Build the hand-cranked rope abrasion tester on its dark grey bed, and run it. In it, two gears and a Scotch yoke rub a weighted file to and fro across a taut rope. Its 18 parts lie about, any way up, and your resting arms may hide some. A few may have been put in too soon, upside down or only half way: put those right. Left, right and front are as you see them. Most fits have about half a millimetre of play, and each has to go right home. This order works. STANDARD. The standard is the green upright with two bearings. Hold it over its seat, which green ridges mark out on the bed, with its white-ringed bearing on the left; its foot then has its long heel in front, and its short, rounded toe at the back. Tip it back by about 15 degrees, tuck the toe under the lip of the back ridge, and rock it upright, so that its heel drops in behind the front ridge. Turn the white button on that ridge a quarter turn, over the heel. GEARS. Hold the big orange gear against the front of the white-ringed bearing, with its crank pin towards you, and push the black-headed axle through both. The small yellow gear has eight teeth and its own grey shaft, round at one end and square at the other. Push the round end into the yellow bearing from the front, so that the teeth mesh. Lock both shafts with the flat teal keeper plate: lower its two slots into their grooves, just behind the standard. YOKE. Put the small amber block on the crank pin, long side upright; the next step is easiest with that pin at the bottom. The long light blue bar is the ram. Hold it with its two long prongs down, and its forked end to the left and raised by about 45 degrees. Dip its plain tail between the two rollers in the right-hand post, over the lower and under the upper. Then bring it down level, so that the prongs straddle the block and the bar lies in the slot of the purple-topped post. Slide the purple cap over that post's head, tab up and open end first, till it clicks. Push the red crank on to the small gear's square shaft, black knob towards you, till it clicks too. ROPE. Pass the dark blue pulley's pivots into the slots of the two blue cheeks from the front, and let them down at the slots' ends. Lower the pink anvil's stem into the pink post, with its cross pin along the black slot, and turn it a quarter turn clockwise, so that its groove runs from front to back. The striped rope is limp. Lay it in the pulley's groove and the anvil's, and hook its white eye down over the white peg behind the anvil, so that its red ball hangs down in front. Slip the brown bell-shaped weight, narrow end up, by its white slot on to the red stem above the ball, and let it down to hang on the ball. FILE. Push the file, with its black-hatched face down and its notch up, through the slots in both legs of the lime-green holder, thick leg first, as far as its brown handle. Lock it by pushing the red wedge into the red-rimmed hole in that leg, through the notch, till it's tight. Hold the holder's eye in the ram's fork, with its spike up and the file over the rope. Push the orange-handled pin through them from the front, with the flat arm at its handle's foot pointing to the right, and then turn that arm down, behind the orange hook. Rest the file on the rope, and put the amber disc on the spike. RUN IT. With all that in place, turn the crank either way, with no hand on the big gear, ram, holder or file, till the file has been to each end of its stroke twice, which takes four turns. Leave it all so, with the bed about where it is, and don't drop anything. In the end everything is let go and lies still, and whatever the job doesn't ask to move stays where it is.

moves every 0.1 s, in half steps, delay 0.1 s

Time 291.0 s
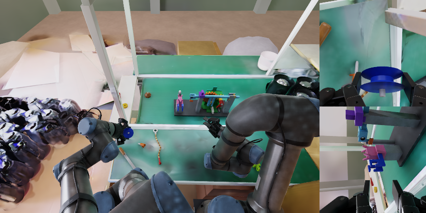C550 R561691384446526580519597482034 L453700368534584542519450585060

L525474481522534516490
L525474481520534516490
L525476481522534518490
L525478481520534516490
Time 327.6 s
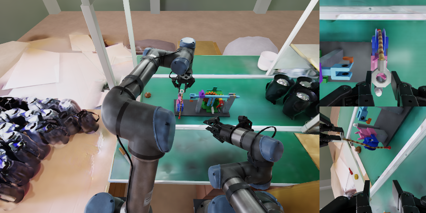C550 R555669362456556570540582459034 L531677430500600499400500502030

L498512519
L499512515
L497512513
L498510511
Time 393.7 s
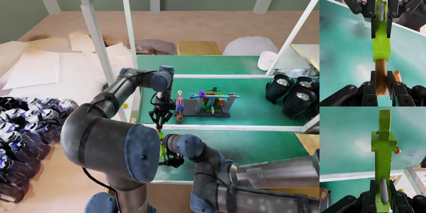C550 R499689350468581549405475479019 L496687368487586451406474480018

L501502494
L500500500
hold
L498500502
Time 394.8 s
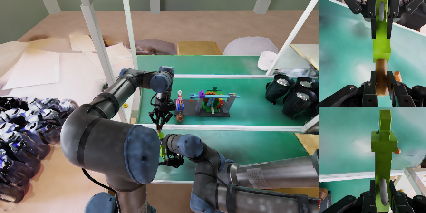C550 R499689350468581548405475479019 L496688367487586451406474479018

hold
L500500502
hold
hold
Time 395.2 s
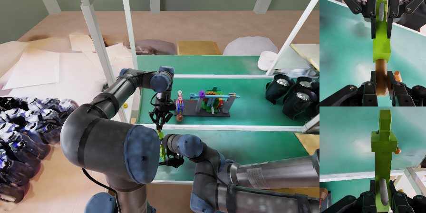C550 R499689350468581549405475479019 L496688368487586451406474479018

L500500500500500500522
L500500500500500500522
L500500500500500500522
L500500500500500500513
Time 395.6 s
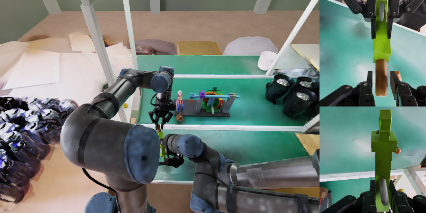C550 R499689350468581549405475479019 L496687368487586451406474479039

hold
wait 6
L502484510
L504468520
L507444533
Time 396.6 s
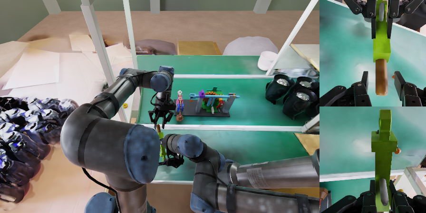C550 R499689350468581549405475479019 L496684370487586451406474479040

L510434537
L506452527
L502480512
hold
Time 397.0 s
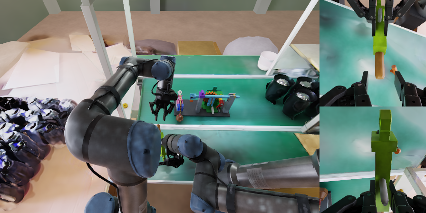C550 R499689350468581549405475479019 L497677374487586451406474479040

hold
L498500498502498502500
L495496495503492504500
L490490490508482507500
L485482487510472510500
L480478482513462516500
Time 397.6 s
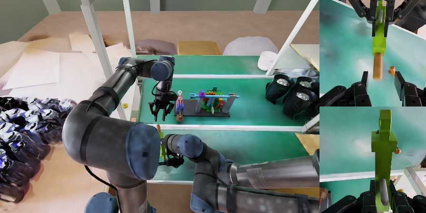C550 R499689350468581549405475479019 L496676372489587453409472470040

L477476478514454518500
L474476473516448519500
L473474471516444519500
L473476469516442519500
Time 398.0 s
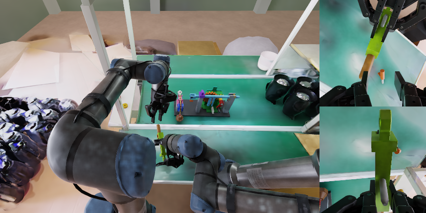C550 R499689350468581549405475479019 L491671367492591459430466438040

L473476469516440519500
L473480467518440519500
L475482466518440517500
L477486468515444515500
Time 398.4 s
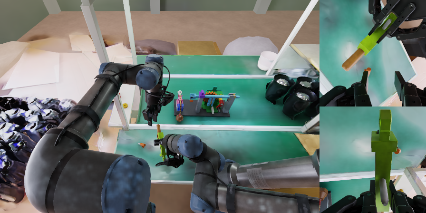C550 R499689350468581549405475479019 L487668362495594465458467416040

L480488472513448512500
L483490475510454510500
L485492479510462508500
L490494484508470507500
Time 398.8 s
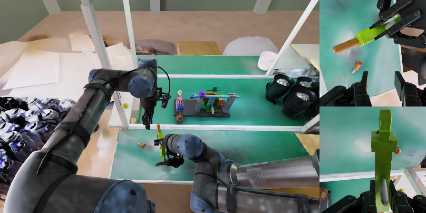C550 R499689350468581549405475479019 L483666357498596472489472405040

L494496491505482503500
L497498496502492502500
hold
hold
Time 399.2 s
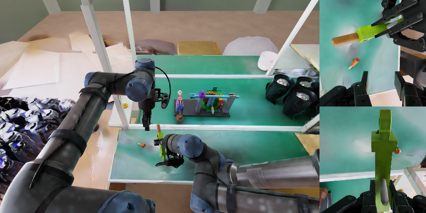C550 R499689350468581549405475479019 L482666356499596473495473404040

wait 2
L492500502500494500500
L471508506504480501500
L437520513509456504500
L406530518513434505500
L380540515514414507500
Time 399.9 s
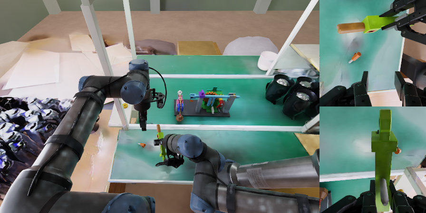C550 R499689350468581549405475479019 L473669358502597478517478404040

L363546508516402509500
L351554499519392510500
L346556487520386510500
L350560474520384508500
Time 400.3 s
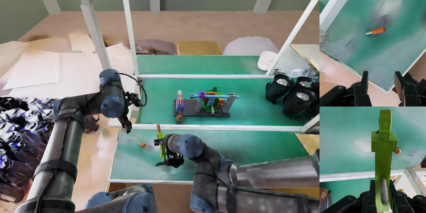C550 R499689350468581549405475479019 L444680357506600494579491440040

L359560462518386508500
L373558457518392508500
L391552455516404507500
L412544459513418505500
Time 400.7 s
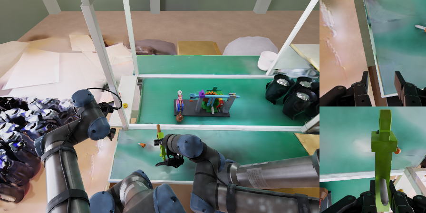C550 R499689350468581549405475479019 L422690350501600508600499501040

L435534464509438504500
L461520478507462503500
L483508489502484502500
L495502497
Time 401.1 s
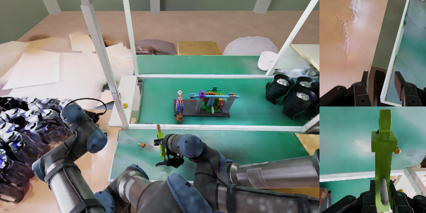C550 R499689350468581549405475479019 L415693346497599511597501523040

hold
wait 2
L495496507
L488486521
L477472548
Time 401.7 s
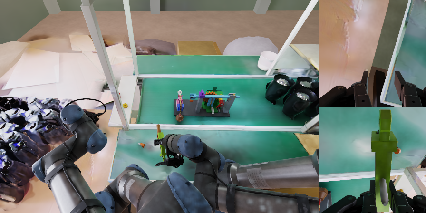C550 R499689350468581549405475479019 L414693347497599511597501523040

L467460574
L458456603
L453456628
L455464657
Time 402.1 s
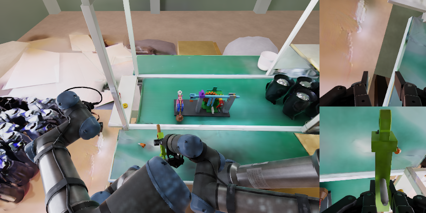C550 R499689350468581549405475479019 L406684367497599511597501523040

L458476680
L468496699
L481516712
L499538719
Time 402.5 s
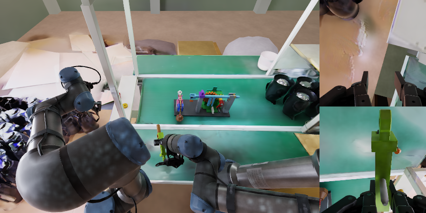C550 R499689350468581549405475479019 L401683398497599511597501523040

L517560717
L534576710
L549588694
L558596672
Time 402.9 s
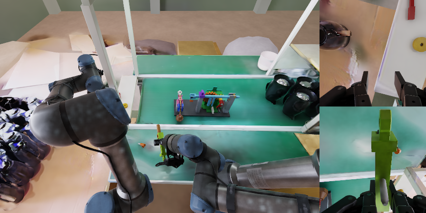C550 R499689350468581549405475479019 L407698440497599511597501523040

L561594645
L557584617
L549568586
L531544553
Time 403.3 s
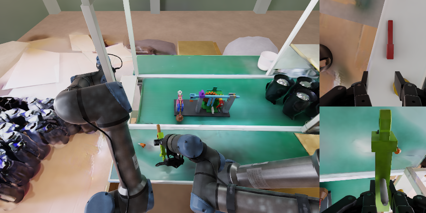C550 R499689350468581549405475479019 L417712459497599511597501523040

L515520523
L503506505
hold
hold
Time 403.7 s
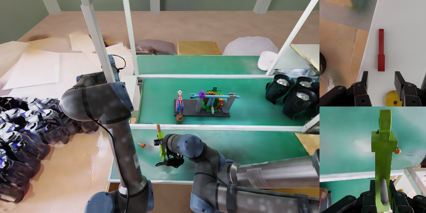C550 R499689350468581549405475479019 L418714461497599511597501523040

hold
L501512504
L501524506
L502534508
L502534508502500502500
L503534505
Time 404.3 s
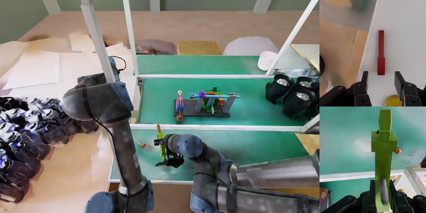C550 R499689350468581549405475479019 L418719462496599511597501523040

L503534505
L501532506
L499532504
L499530504
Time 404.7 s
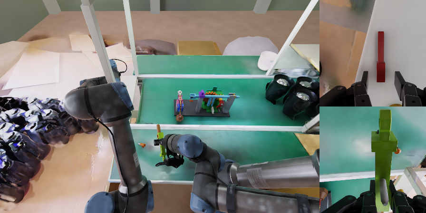C550 R499689350468581549405475479019 L418724463496599512597501523040

L500528502
L500526502
L500522502
L500514502500502500460
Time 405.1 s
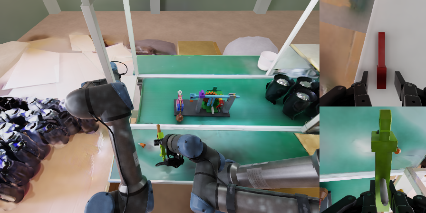C550 R499689350468581549405475479019 L418728464496599512597501523040

L500506500500502500460
L500500500500502500461
L500500500500500500478
L500500500500500500486
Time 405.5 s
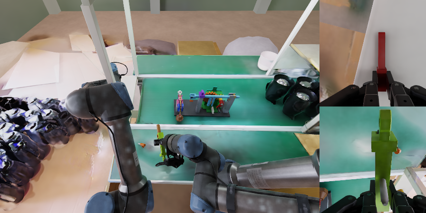C550 R499689350468581549405475479019 L418729464496599512597501523014

L500500500500500500486
L500500500500500500486
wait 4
L500484500
L500468500
L500454500
L500448502
L500466502
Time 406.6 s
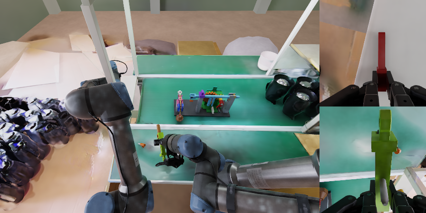C550 R499689350468581549405475479019 L418723463496599511597501523014

L500480502
L500494502
L500494502
L500494502
L500494502
L500496502
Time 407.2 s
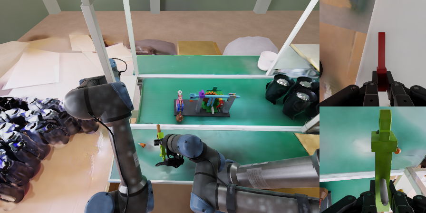C550 R499689350468581549405475479019 L418721464496599512597501523014

hold
hold
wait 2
L492490493
L473462471498502500490
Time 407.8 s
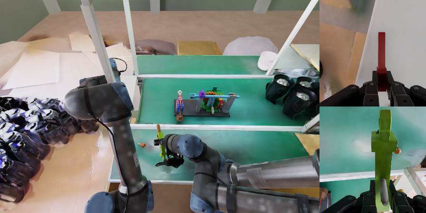C550 R499689350468581549405475479019 L417719463496599512597501522014

L448424437498506500490
L424390399498510500490
L414366365498514500490
L414356334498516500490
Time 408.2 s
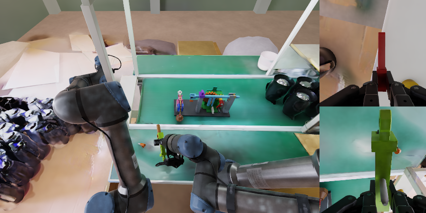C550 R499689350468581549405475479019 L406703448496599511598502517014

L425356307498518500490
L440366292498518500490
L461384283498518498490
L480406288498518498490
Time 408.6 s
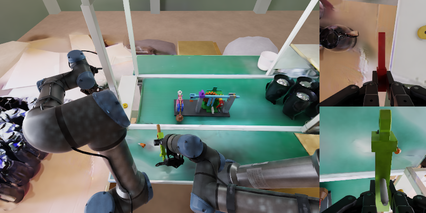C550 R499689350468581549405475479019 L395676407497599510600502505014

L499430300498518498490
L512452324498516500490
L521470355500512500490
L520484392500510500490
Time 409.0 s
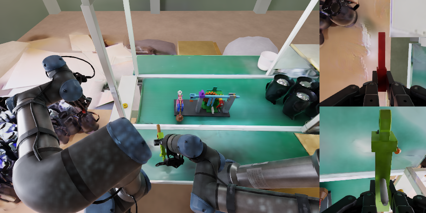C550 R499689350468581549405475479019 L397666377498600510600502495014

L515494434500506500490
L506500472
L501504494
L500504500
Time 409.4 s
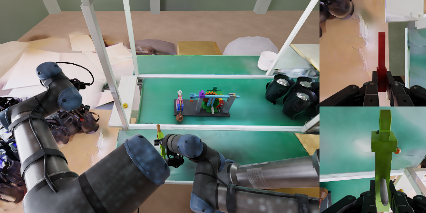C550 R499689350468581549405475479019 L398665371498600510600503493014

L500504500
hold
L500504500
hold
L504510499500504498490
L515528501500514498490
L533556501500528498490
